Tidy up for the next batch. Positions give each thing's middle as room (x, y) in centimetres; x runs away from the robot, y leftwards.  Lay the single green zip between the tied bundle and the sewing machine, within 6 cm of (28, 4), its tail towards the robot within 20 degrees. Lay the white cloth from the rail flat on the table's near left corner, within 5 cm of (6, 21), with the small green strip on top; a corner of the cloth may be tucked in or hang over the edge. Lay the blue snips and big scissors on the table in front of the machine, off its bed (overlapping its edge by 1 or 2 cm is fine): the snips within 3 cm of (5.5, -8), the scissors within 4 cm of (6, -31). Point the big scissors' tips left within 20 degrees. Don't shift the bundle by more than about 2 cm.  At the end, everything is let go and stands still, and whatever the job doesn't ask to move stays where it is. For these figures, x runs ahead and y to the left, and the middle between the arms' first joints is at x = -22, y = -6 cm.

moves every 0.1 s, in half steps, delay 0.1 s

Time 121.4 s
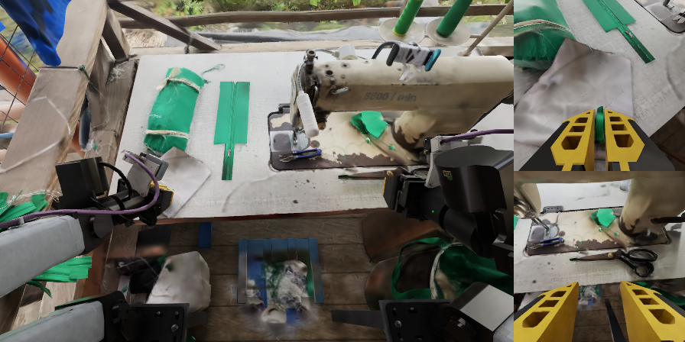C562 R573614304502572569600500497049 L452642313538570560588492453008

L494470528524502506493
L495470526522502507493
L494470524521500505522
L494470524521500505522
L494470524519500506516
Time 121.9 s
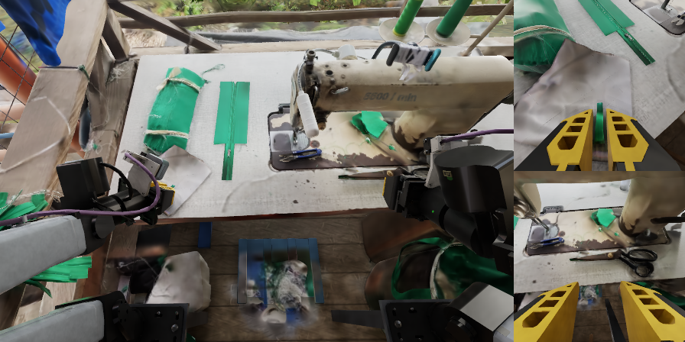C562 R573614304502572569600500497049 L452642313539569561588493452020

L493472522517500506500
L493474522517500506500
L493474520515500505500
L496478517512500504500
L496484512510500503500
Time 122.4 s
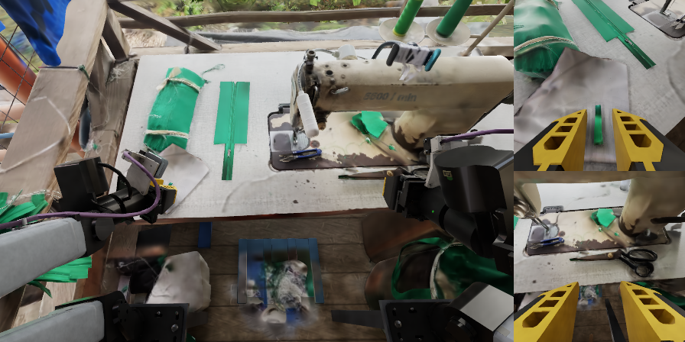C562 R573614304502572569600500497049 L452640315538566565587497452028

L496470506510500503500
L496456500511500502500
L491444486511500502500
L487448471507500502500
L487462456500502500500
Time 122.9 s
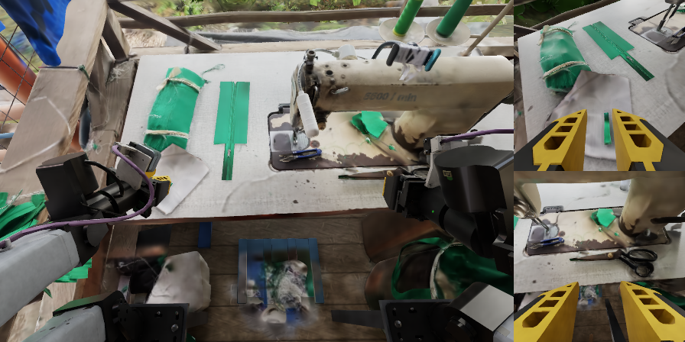C562 R573614304502572569600500497049 L450630317534558574588508453028

L493468447496504500500
L531480464490514491505
L567486485486524486505
L592488506485532482507
L599480518488530481500
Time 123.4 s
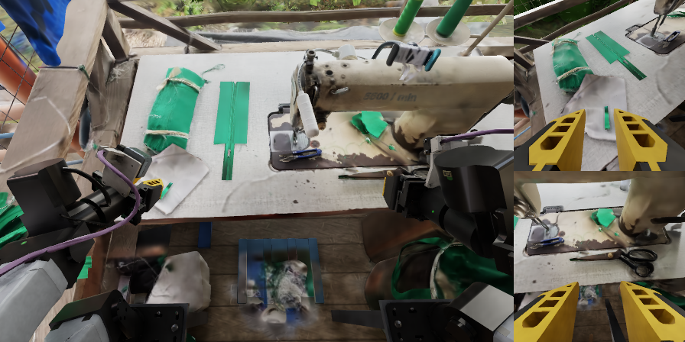C562 R573614304502572569600500497049 L451624312536556575586512450034

L595474524490526480500
L591472530495524481500
L588468539498522484500
L587466544502520484500
L564470538503514486500
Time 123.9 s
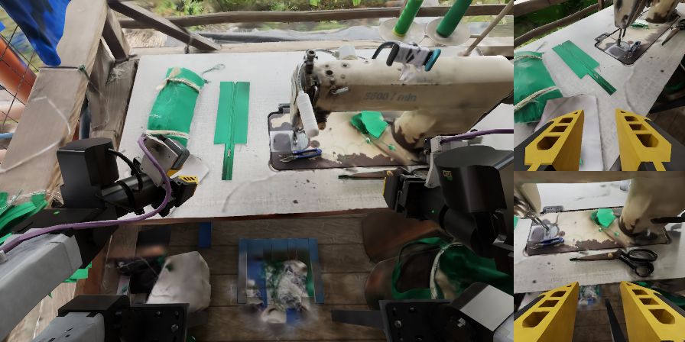C562 R573614304502572569600500497049 L470623315555557561573503432037

L562474539504512488508
L571480541504516488508
L591486542504522488500
L566484537502516489500
L566488537504516488505
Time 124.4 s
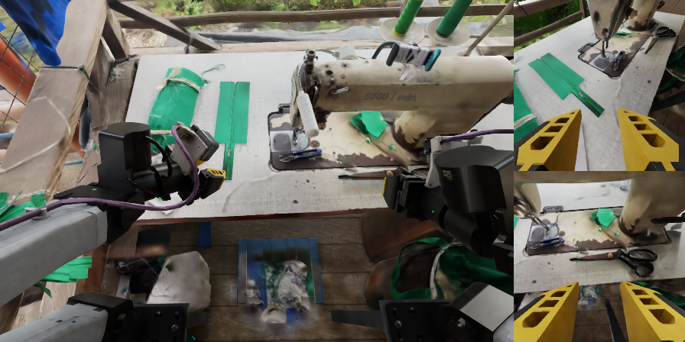C562 R573614304502572569600500497049 L483623319565555553564500423044

L574492538504520488505
L593502537504526488500
L575498527502520489500
L574498525504520488500
L581500527503524486500
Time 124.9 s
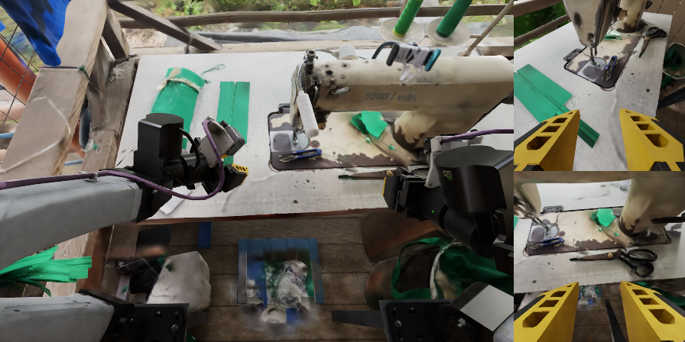C562 R573614304502572569600500497049 L495627324571553547555501416048

L597512529501530487500
L574508521500524489500
L575510518500524489508
L577512518502524489508
L584520519500528489505
